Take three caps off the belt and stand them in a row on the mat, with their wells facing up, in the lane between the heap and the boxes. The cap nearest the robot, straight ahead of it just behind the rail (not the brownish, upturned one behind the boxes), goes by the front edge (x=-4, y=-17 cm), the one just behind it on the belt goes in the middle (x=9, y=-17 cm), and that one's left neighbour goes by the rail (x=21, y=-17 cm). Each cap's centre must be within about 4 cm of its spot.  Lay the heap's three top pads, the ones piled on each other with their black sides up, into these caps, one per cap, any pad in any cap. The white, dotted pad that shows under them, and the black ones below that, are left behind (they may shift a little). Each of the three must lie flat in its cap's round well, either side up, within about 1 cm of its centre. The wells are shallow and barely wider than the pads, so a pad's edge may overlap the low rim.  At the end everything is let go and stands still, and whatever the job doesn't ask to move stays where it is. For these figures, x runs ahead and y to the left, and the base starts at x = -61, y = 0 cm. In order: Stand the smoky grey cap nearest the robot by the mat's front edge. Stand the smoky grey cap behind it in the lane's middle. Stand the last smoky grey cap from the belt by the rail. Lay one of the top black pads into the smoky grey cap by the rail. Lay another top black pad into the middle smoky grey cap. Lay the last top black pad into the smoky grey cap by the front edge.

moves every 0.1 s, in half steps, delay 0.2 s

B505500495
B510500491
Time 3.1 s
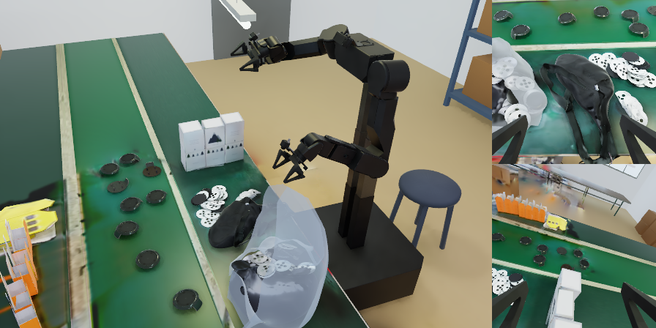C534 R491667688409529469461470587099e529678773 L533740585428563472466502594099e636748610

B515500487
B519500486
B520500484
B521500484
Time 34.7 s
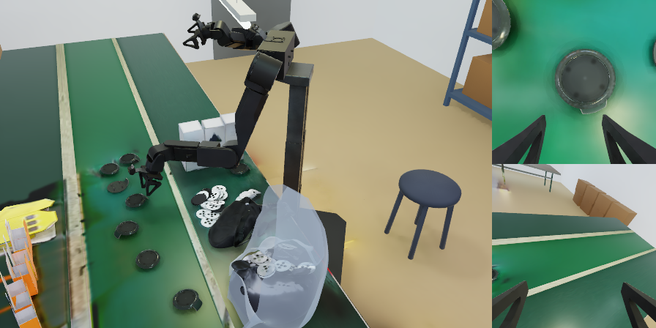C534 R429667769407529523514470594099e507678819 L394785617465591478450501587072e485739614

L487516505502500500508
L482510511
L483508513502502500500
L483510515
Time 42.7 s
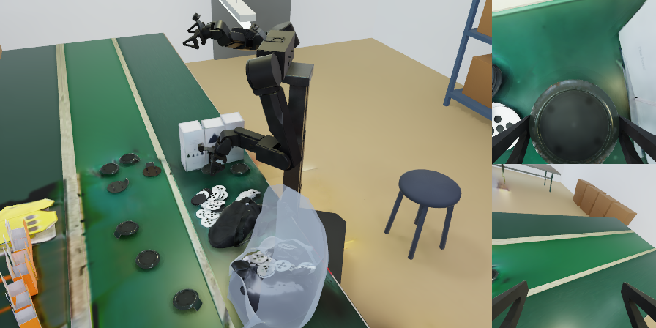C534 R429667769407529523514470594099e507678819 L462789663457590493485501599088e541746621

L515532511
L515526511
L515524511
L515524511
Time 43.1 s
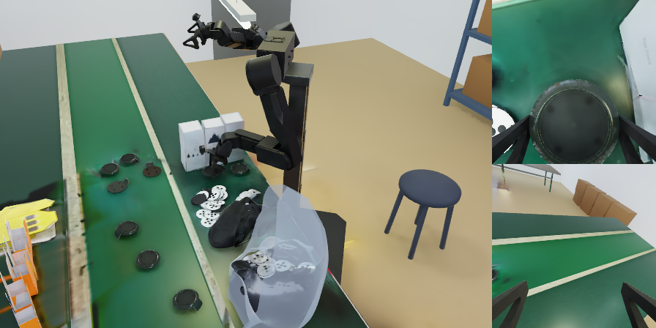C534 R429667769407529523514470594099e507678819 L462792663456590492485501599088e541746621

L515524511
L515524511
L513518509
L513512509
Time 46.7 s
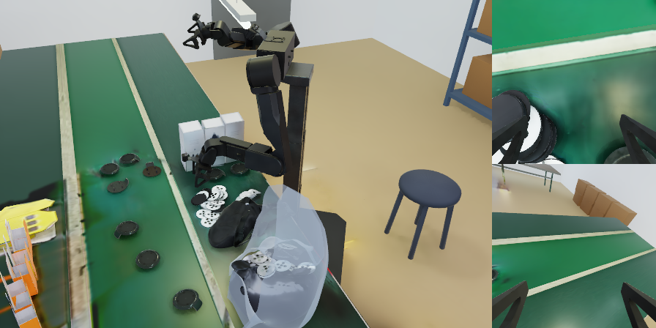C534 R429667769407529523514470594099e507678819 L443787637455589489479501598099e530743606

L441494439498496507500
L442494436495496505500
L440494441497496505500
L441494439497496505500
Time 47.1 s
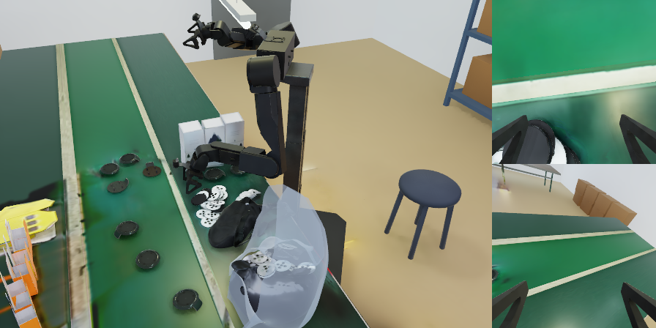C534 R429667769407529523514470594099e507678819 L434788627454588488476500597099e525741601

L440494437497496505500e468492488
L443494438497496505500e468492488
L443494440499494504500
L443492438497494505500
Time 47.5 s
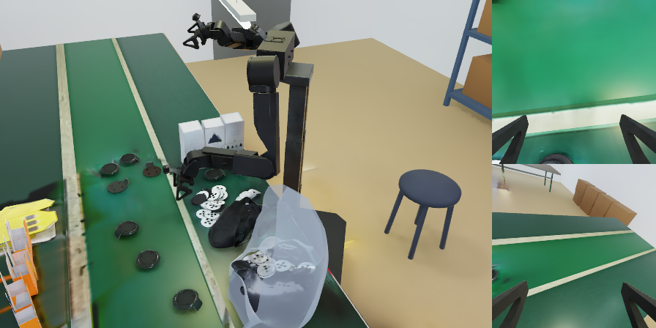C534 R429667769407529523514470594099e507678819 L424788616452587487474500597099e519740598

L440492435497494505500
L441494441497496505500
L445494438497496505500
L445494438499494504500
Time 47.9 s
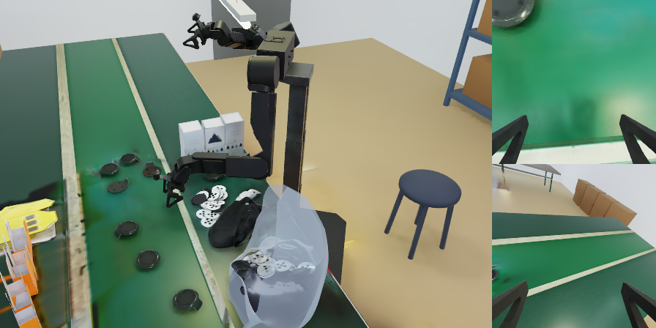C534 R429667769407529523514470594099e507678819 L415788605450585485472501596099e513738595

L444494436497494505500
L442492436497494505500
L445492438499494502500
L445492438499494502500
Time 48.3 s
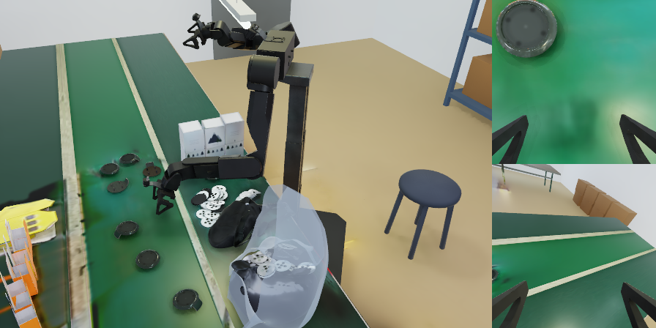C534 R429667769407529523514470594099e507678819 L406789595449584483469501595099e506735593

L447492439497496505500
L456494447
L466496455499494502500
L477492473
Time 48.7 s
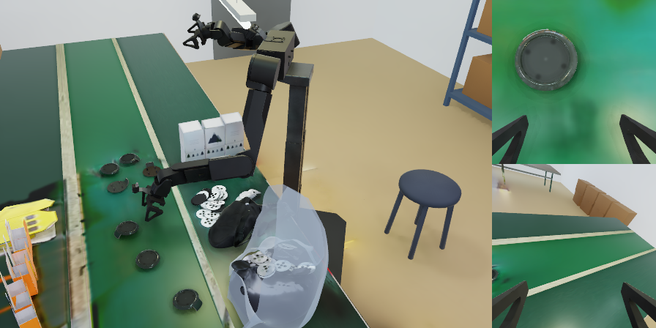C534 R429667769407529523514470594099e507678819 L398789585448583481468501595099e498732591

L477490481
L477488481
L473486476
L476484479
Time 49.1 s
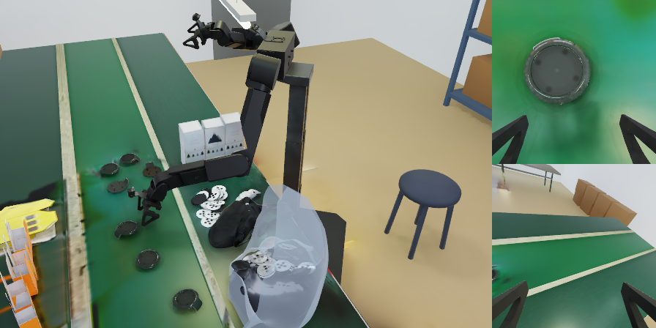C534 R429667769407529523514470594099e507678819 L395790581448583480466501594099e495731591

L477488483
L478488485
L477488483499498504500
L480486485
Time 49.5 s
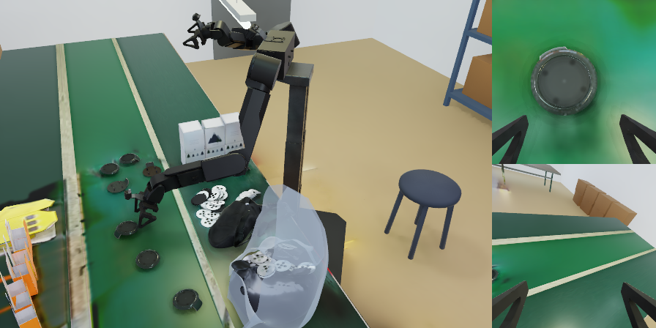C534 R429667769407529523514470594099e507678819 L393790578448583480465501594099e492729590

L485488491
L486486493
L487486497
L485486498
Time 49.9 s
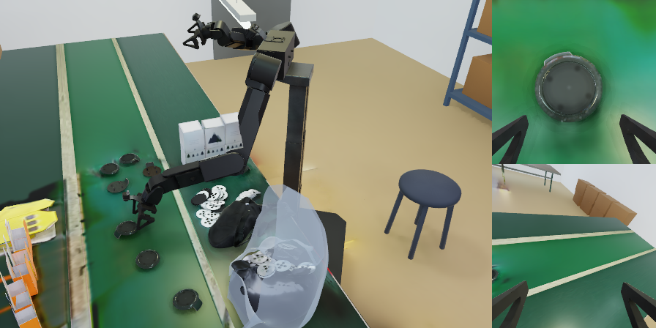C534 R429667769407529523514470594099e507678819 L392790576448583479465501594099e491729590

L485484500
L485484500
L489486499
L494492500
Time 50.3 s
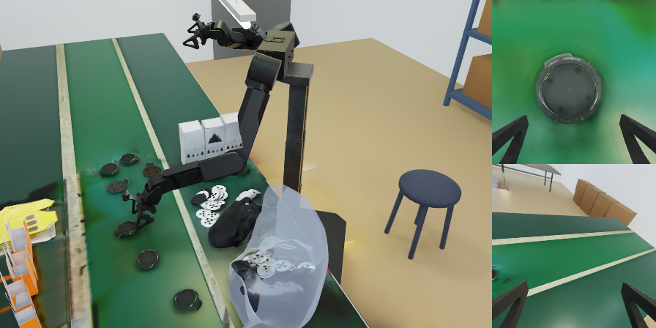C534 R429667769407529523514470594099e507678819 L391789576447582479464501593099e491728590

L497496503
L497496503
L499498502
hold
L494518493
L491536488
L500538485
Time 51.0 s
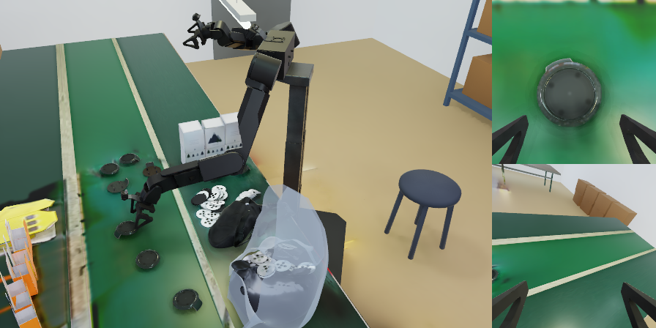C534 R429667769407529523514470594099e507678819 L389789576445581480466500594099e489728590

L505540488502496493500
L499536494
L495526497
L496520499
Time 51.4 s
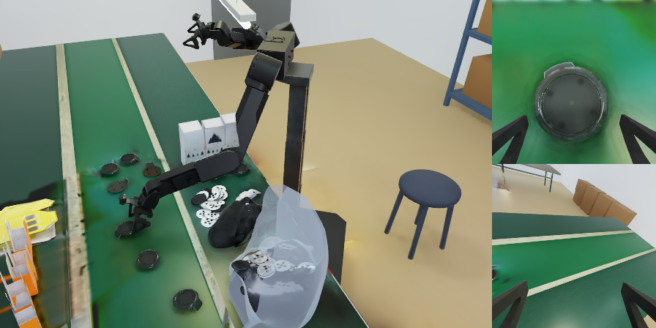C534 R429667769407529523514470594099e507678819 L387794573445581479465500594099e485727591

L496518499
L493514498
L493512498
L495512495
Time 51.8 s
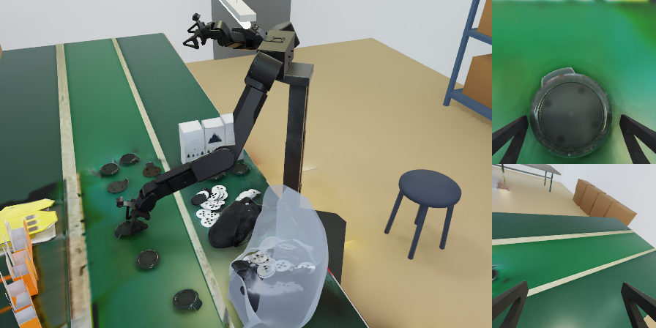C534 R429667769407529523514470594099e507678819 L384795573446581480464499593099e481725592

L494512493
L496510493
L502508493
L507508494
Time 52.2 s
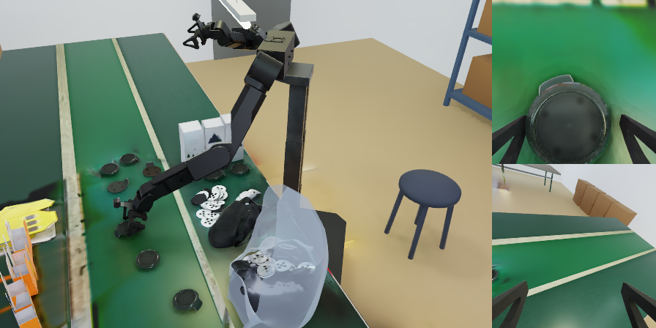C534 R429667769407529523514470594099e507678819 L381795573446582481464498593099e478724593

L507508496
L507506496
L507506496
L505504497
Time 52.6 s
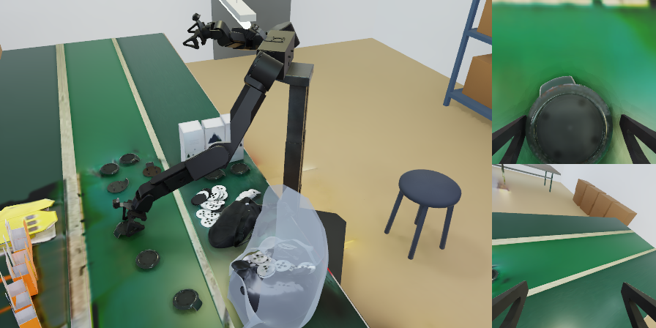C534 R429667769407529523514470594099e507678819 L382796572446582480464499593099e477723593

L505504497
L505504497
L504502499
hold
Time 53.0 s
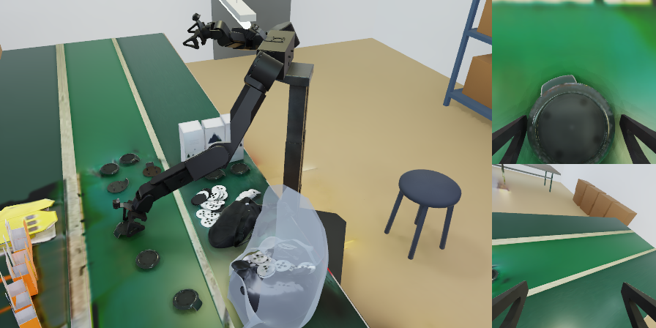C534 R429667769407529523514470594099e507678819 L382796572446582480464499593099e477723593

hold
L500500500498500500492
L500500500498500500492
L500500502500500500486
L500500502500500500491
L500500502500500500494
L500502502500500500494
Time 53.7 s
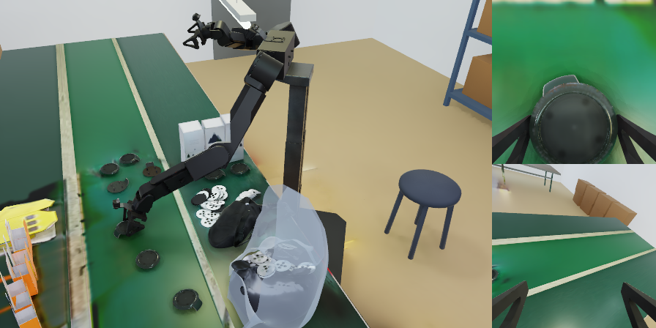C534 R429667769407529523514470594099e507678819 L382796572446582480464500593088e477723593

L500502502500500500494
L500486502
L500470502
L500446508
L496424509
L501426529500504508490
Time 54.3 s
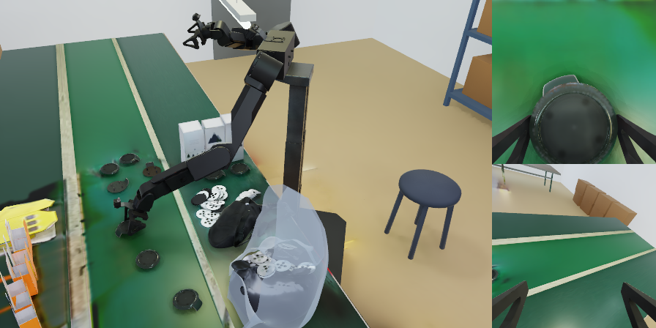C534 R429667769407529523514470594099e507678819 L385794572450584479464502593088e480724592

L512444547500506508490
L524470562502508508490
L528484569503508505490
L531492579505508505490
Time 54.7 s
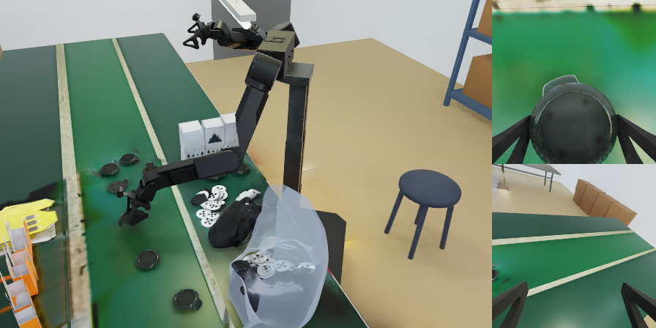C534 R429667769407529523514470594099e507678819 L389785577448582478466503594088e489727590

L530492577503506505490
L531492575501506504490
L530492575501508504490
L532492576503508503490
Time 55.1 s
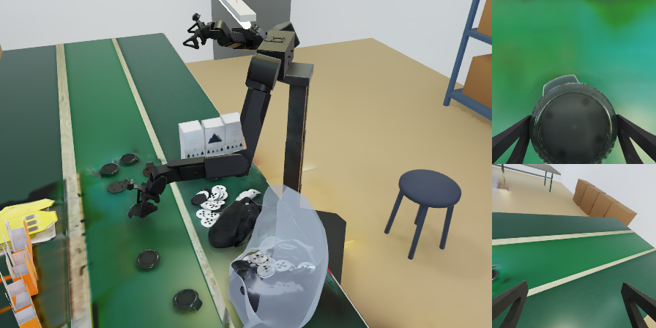C534 R429667769407529523514470594099e507678819 L396785589447582480468502595087e497732592

L534496576503506503490
L534496578503506503490
L535496580504508501490
L536496575502508501490
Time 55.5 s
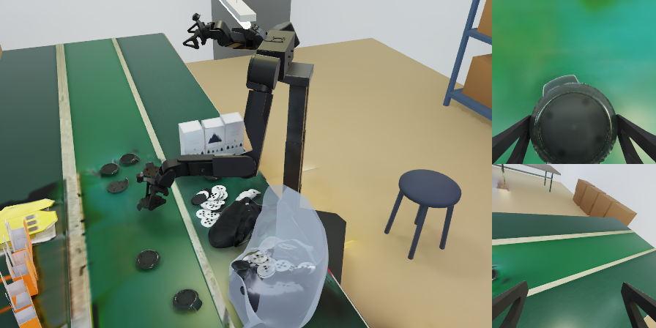C534 R429667769407529523514470594099e507678819 L403785601446582482471502596087e504736595

L535494574503506503490e535524532
L536496575503506503490e536524534
L538496577505506503490
L537494573502506501490
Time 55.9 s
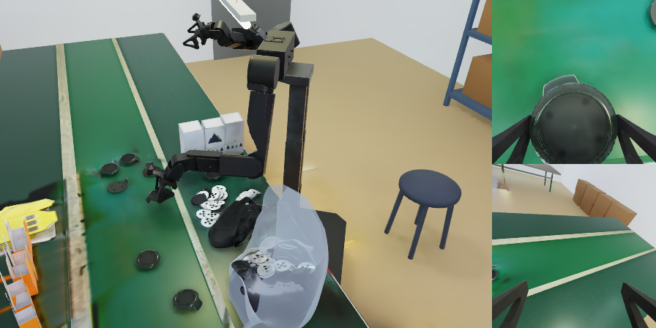C534 R429667769407529523514470594099e507678819 L410785613445582484474502597087e510739599

L537494571502506501490
L536496577504506501490
L539496573504506501490
L537496573504506501490
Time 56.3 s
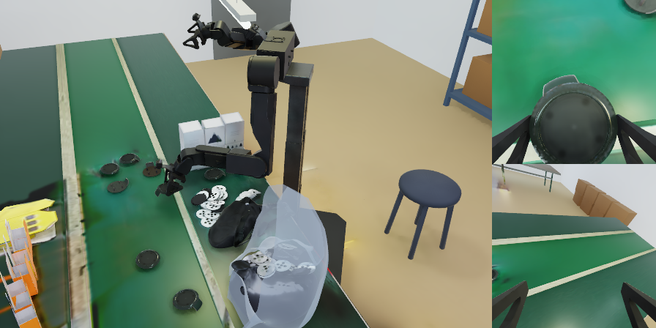C534 R429667769407529523514470594099e507678819 L418785625445582485477503597087e515743604

L539494571502506501490
L538496575505506503490
L540496574504506501490
L541498572504506501490
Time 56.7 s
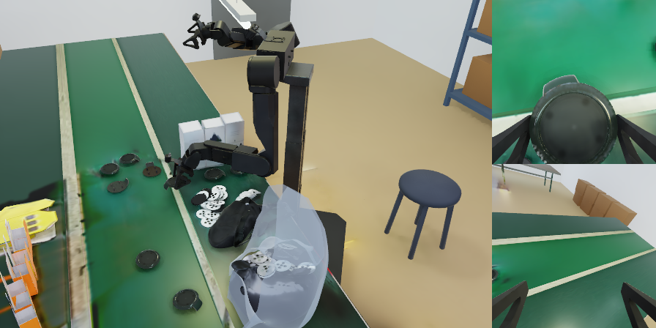C534 R429667769407529523514470594099e507678819 L425786637444582487481502598087e520745610

L537496571504506501490
L524496545
L516508539e519508532
L514516531e521508532
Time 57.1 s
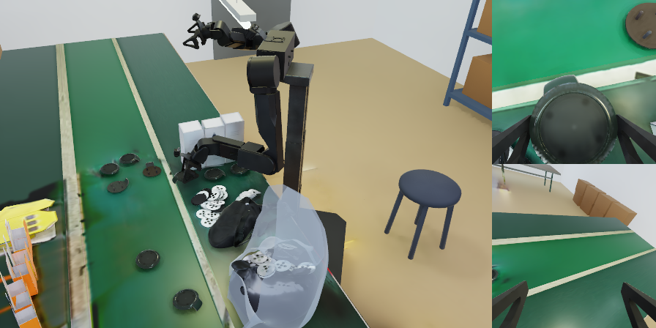C534 R429667769407529523514470594099e507678819 L433787648444582490485502599087e525747615

L522528538504500499490
L515524519
L510526508
L503524505
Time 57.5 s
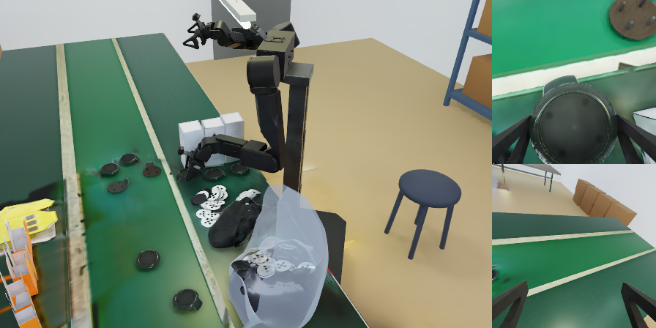C534 R429667769407529523514470594099e507678819 L435789652443582491485501599087e527748619

L506530507
L506528509
L506524507
L506522507
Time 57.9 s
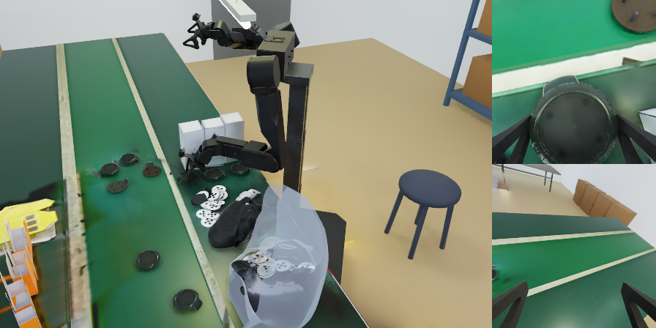C534 R429667769407529523514470594099e507678819 L435792653442581490485502599087e527748620

L506522507
L506522507
L506516507
L503510505
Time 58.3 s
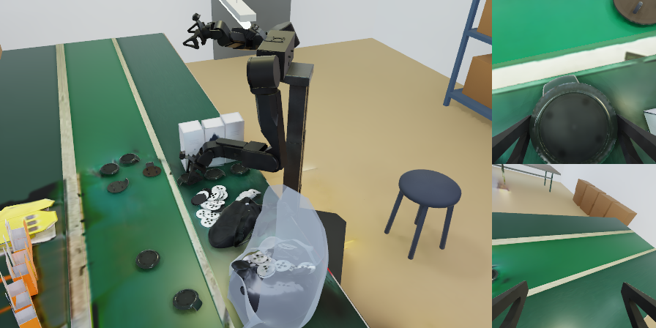C534 R429667769407529523514470594099e507678819 L435795653442581490485501599087e528748620

L503506505
L503506505
L501506506
L503506505
L501504504
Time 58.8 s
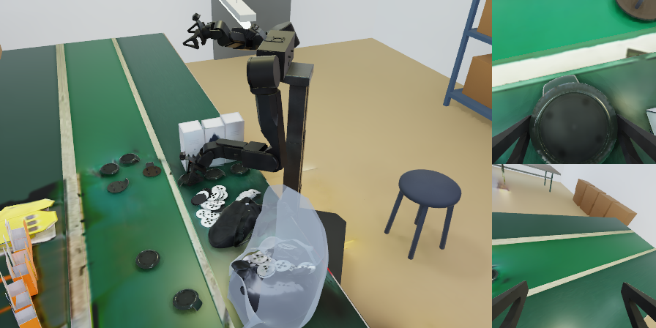C534 R429667769407529523514470594099e507678819 L436796653443581490485501599087e528748621

hold
hold
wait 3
L498498500500500500514
L500498500500500500513
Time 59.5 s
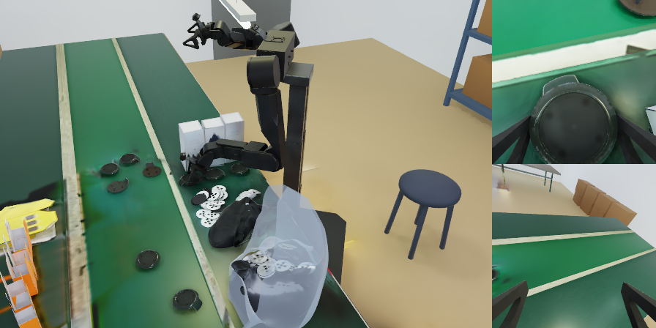C534 R429667769407529523514470594099e507678819 L436797654443582491485501599087e528748621

L500500500500500500510
hold
hold
hold
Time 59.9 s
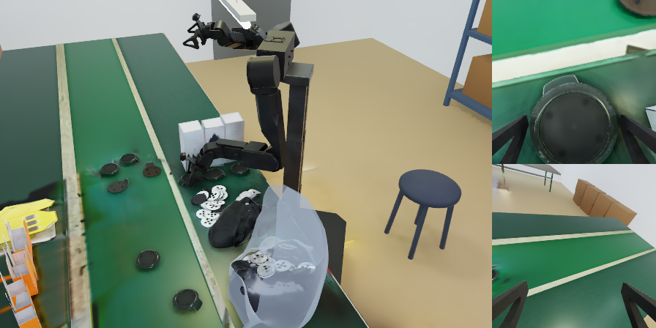C534 R429667769407529523514470594099e507678819 L436797654443582491485501599098e528748621

hold
L500478500
L500456500
L496430491500500502500
L496422483502500501500
L500440459503498489500
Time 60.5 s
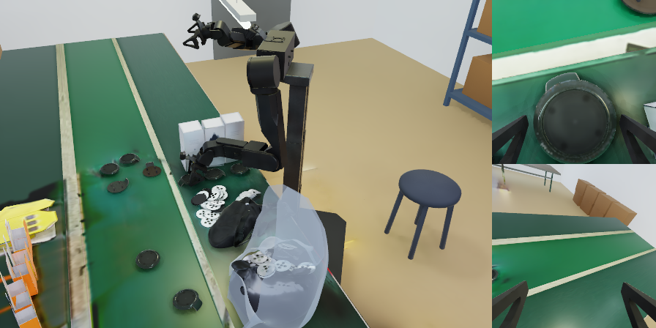C534 R429667769407529523514470594099e507678819 L437793654447585491484500599098e528748620

L505462447506496476500
L502474434505494472496
L495472431506492474500
L495474433506492474495
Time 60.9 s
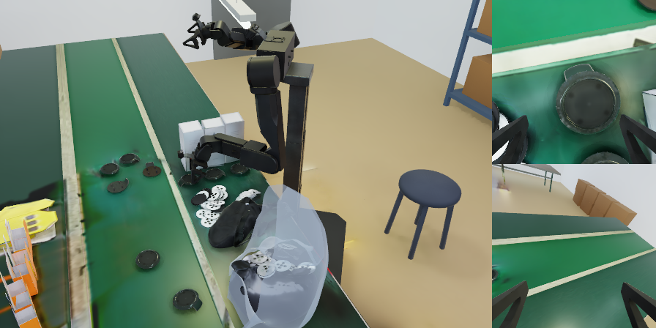C534 R429667769407529523514470594099e507678819 L442788647466594494481499598097e525746614

L499476432505494472500
L499480432507494471500
L498482426505492472500
L502488425502492468495e390394344
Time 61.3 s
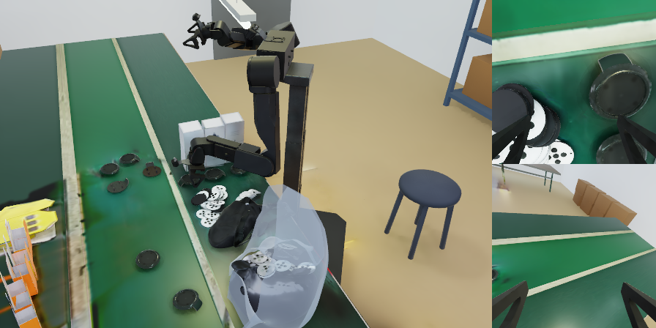C534 R429667769407529523514470594099e507678819 L444785636489599501476496597093e517740602

L499486401488506470495
L503490429501498471495
L511500448501496473500e449432445
L507498447496498478500e455438454
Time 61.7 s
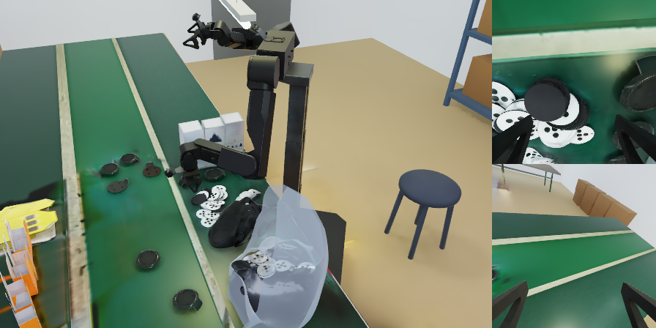C534 R429667769407529523514470594099e507678819 L446784624512599509469495595087e503726582

L495502456492500492500
L500514484
L506520499
L509520504e482482492
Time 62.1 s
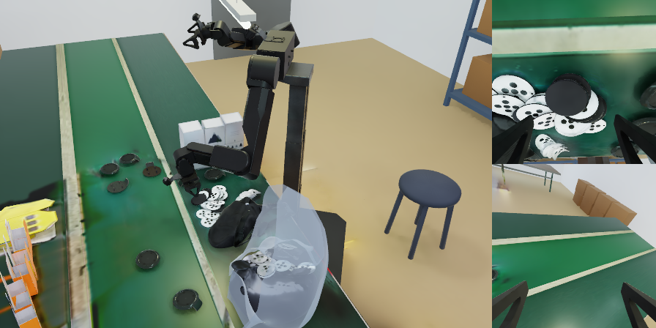C534 R429667769407529523514470594099e507678819 L447784617521597508467499594086e498719576

L509518504e476476488
L502510485492504500500
L492506484
L497506488
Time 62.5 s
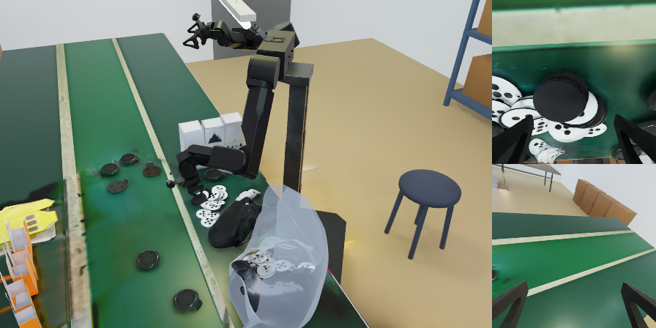C534 R429667769407529523514470594099e507678819 L449789620523597510468498595086e496718576

L500504492e481480490
L500500494e481478490
L496494485494504500500
L490492486
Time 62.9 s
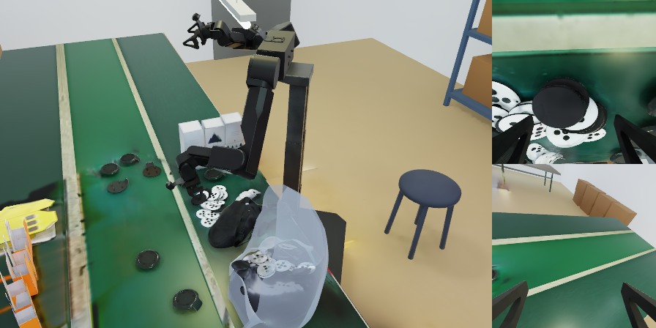C534 R429667769407529523514470594099e507678819 L450791620524597511467498595086e495717576

L491492490
L496496491
L497496495
hold
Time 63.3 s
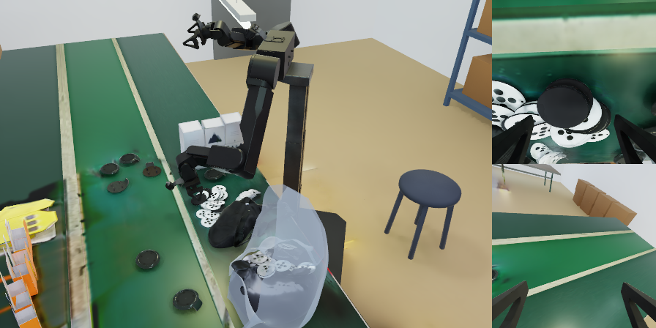C534 R429667769407529523514470594099e507678819 L449790619522597509468499595086e494716575

hold
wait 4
L506508499502500501500
L509514496
L517520494506498499500
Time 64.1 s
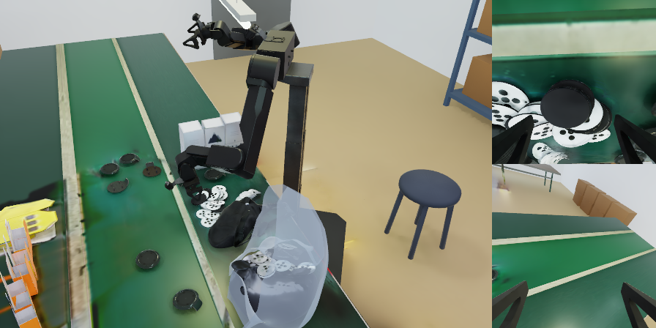C534 R429667769407529523514470594099e507678819 L448790619521597509468499595086e494715575

L521522493506498499500e510494491
L520520491e506492492
L517516487500500498500
L516518490501498498500
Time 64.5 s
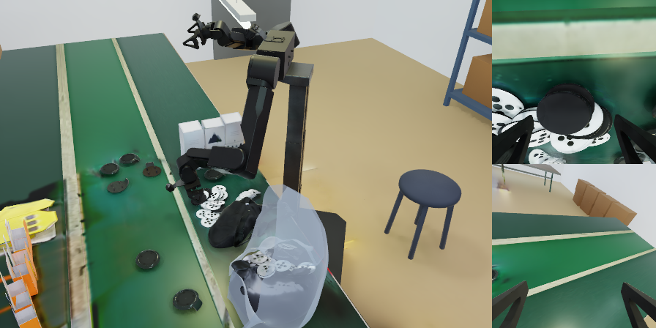C534 R429667769407529523514470594099e507678819 L449792618520597513467494594086e495715574

L521520493
L515514496
L511508501
L509506502
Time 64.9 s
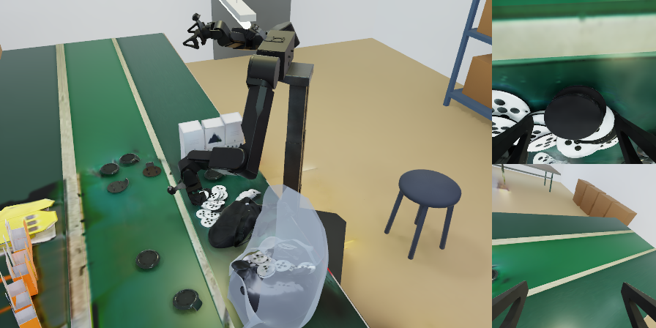C534 R429667769407529523514470594099e507678819 L451794616520597512468495594086e496714573

L509506502
L509506502
L509506502
L509506502
L505504505
